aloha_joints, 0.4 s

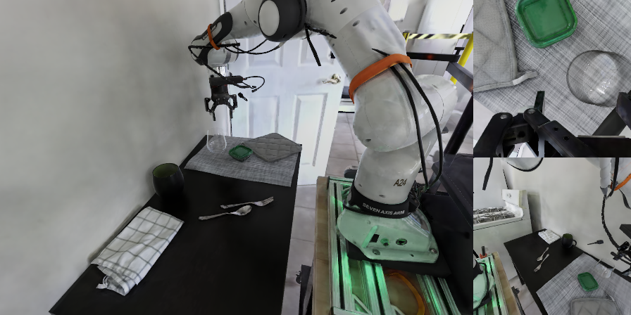R joints -35 45 -4 -73 9 103 10, 545 -395 149, -15 24 -96, 79 61 3, 73. Camera 176 502 556, 28 -80 -54, -95 -30 -4
[-0.617, 0.784, -0.069, -1.279, 0.164, 1.805, 0.173, 0.87]

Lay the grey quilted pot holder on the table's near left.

[-0.668, 0.717, -0.048, -1.396, 0.095, 1.890, -0.220, 0.81]
